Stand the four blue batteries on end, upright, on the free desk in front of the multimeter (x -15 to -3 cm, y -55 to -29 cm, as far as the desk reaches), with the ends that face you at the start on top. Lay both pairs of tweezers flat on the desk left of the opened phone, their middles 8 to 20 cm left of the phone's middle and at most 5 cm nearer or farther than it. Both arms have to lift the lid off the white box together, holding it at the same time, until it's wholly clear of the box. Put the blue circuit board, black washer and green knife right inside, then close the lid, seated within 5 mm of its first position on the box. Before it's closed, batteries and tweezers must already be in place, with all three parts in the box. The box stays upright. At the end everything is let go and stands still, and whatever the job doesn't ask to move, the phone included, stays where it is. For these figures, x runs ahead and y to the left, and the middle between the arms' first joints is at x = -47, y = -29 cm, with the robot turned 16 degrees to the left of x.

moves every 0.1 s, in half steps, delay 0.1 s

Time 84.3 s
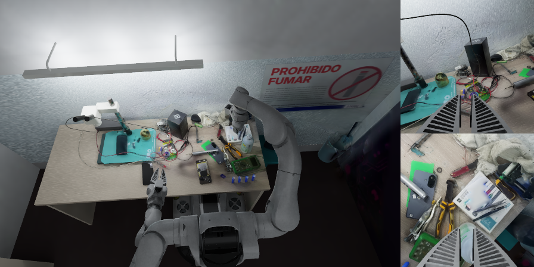C559 R546801435507599512568486572021e574695361 L432800372496537593596527494017e413750212

R517522519508528507500
R517522517508526505500
R519524517506526504500e510506501
R517524519506526506500e508504499
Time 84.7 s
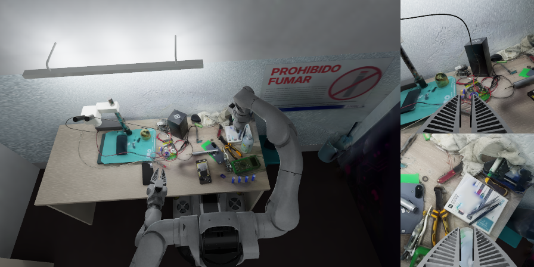C559 R548804437506599515579486559021e577697362 L432800372496537593596527494017e413750212

R516516527510524505500
R514516525510526505500
R521522521508528505500
R519524519508526505500
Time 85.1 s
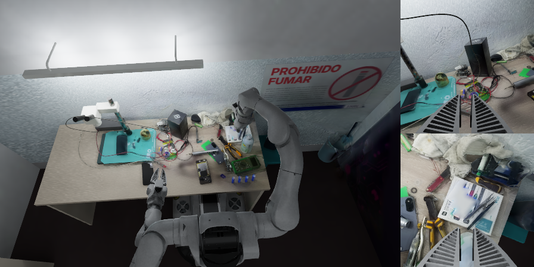C559 R550807441505598519589487543021e579698361 L432800372496537593596527494017e413750212

R521522521508526505500
R519524519508526505500
R519524517506526504500
R519524517506526506500
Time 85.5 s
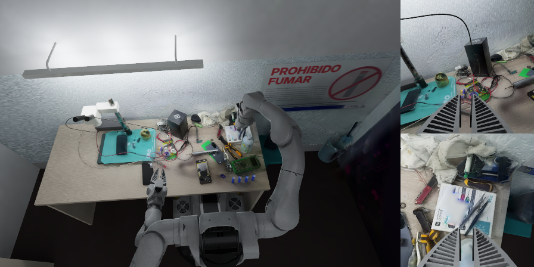C559 R553811445505597523596488526021e583700361 L432800372496537593596527494017e413750212

R523524520508528505500
R523524518508528505500
R519524517508526505500e528532498
R521526517508528505500e530540498
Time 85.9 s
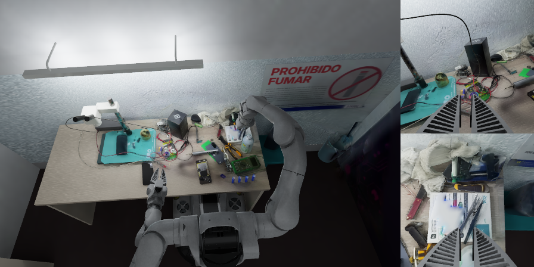C559 R556814449507596528599491507021e587703360 L432800372496537593596527494017e413750212

R521530511506528506500
R521528511504528506500
R517522515506526506500
R517522515506524504500e520542497
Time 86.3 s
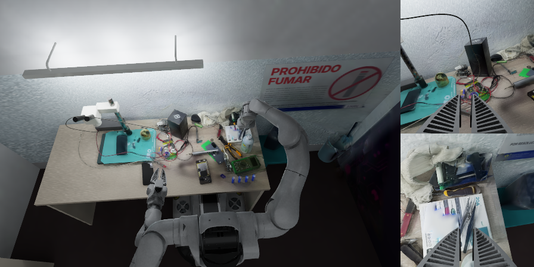C559 R558818452507595530599495490021e590708360 L432800372496537593596527494017e413750212

R511516509504518502500e520542497
R522528500500514502500
R518526501502512500500
R514522505502512500500
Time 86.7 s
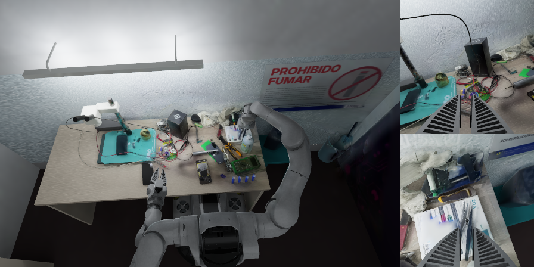C559 R560821454508594532598498480021e593714359 L432800372496537593596527494017e413750212

R510520503502510502500
R510518503502510502500e510530497
R508516503502508502500e510530497
R516524497500508500500
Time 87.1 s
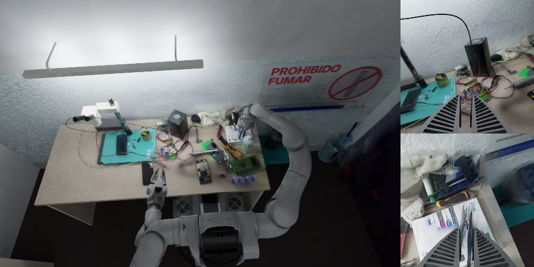C559 R561824455509594534596500474021e594717359 L432800372496537593596527494017e413750212

R512518497
R508514499
R508514499
R506512498
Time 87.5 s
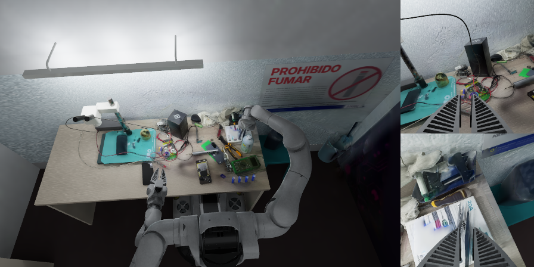C559 R562826455510594533596500472021e595719359 L432800372496537593596527494017e413750212

R506510500
R506510500e502520498
R506512500e502520498
R513518493
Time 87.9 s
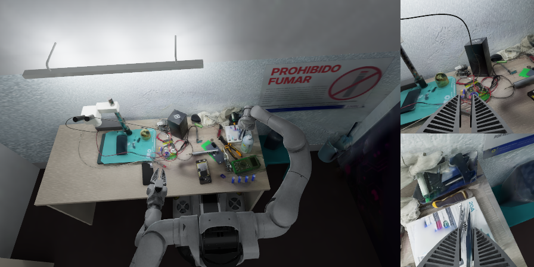C559 R561826456509594534596501472021e595720359 L432800372496537593596527494017e413750212

R512514495
R510512497
R510512499
R510512499
